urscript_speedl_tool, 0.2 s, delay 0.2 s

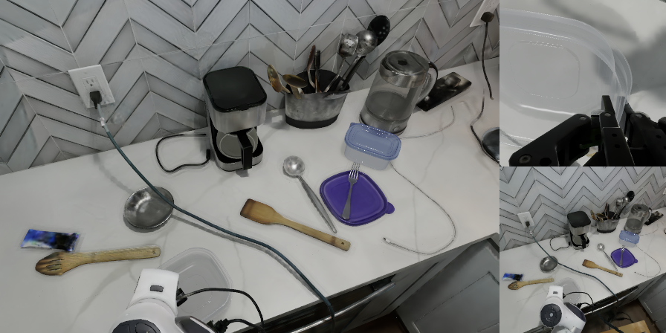R -189 759 210, -16 91 39, -79 11 -60, 10. Camera 801, 1 78 62, 100 -1 0

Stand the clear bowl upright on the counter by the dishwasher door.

speedl(in_tool([0.000, 0.000, 0.000, 0.00, 0.00, 0.00]), a=5)
rq_move(245)
